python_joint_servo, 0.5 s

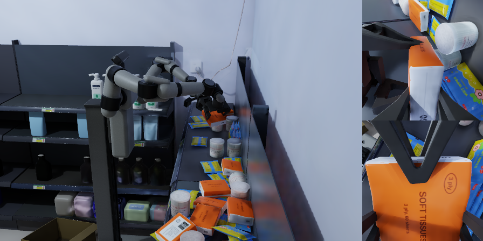R joints -79 39 -63 -84 23 3 -79, 482 -45 186, -14 45 -88, 89 44 8, 82. L joints 40 134 74 -131 24 -11 -10, 455 2 200, 45 -76 -47, -19 43 -88, 29. Camera 473 -1756 788, -9 94 -34, 100 9 0
right.servo_j([-1.379, 0.689, -1.104, -1.471, 0.404, 0.059, -1.382])
right.gripper.move(0.082)
left.servo_j([0.697, 2.335, 1.284, -2.279, 0.420, -0.200, -0.177])
left.gripper.move(0.029)

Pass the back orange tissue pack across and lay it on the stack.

right.servo_j([-1.379, 0.690, -1.112, -1.471, 0.405, 0.060, -1.378])
right.gripper.move(0.090)
left.servo_j([0.697, 2.342, 1.279, -2.276, 0.427, -0.205, -0.177])
left.gripper.move(0.000)
